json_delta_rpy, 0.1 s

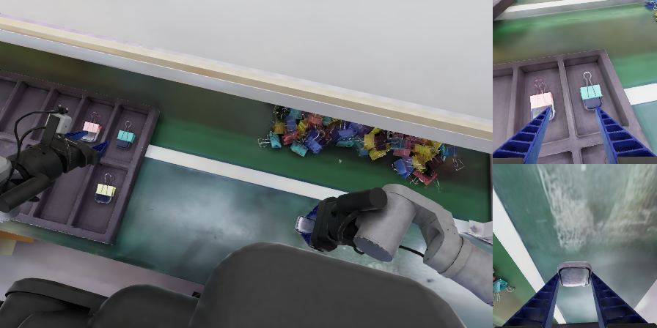R 272 -95 65, 2 25 -97, -100 7 0, 45. L 362 503 80, 76 -13 -64, -17 -99 0, 67. Camera 130 26 876, 31 8 -95, 25 -97 0

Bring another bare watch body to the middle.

{"right": {"position": {"x": 0.2, "y": 12.2, "z": 0.5}, "rotation": {"roll": -0.3, "pitch": -0.3, "yaw": 1.5}, "grip": 0.00}, "left": {"position": {"x": -2.5, "y": -10.0, "z": -0.3}, "rotation": {"roll": 0.1, "pitch": -0.1, "yaw": -1.6}, "grip": 0.65}}
